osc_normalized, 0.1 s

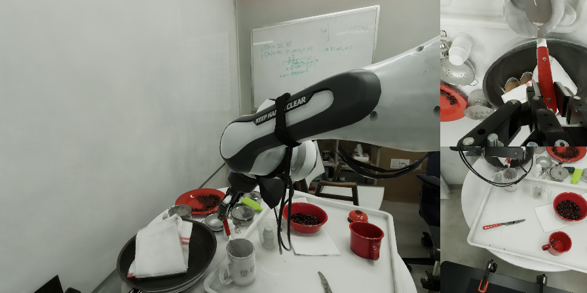R 698 132 203, 47 6 -88, -8 100 2, 17. Camera 392 564 534, 56 -79 -25, -83 -56 -7

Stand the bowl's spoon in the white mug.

[-0.003, 0.000, -0.019, 0.000, 0.000, 0.000, 1.00]
